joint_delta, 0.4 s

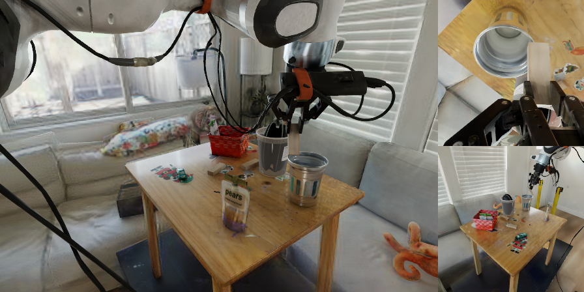R joints -26 14 7 -81 16 106 -63, 671 -161 211, 27 21 -94, -67 74 -2, 25. Camera 142 -454 402, 64 67 -38, 72 -70 -2

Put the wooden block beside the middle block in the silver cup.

R500529506547517469481475
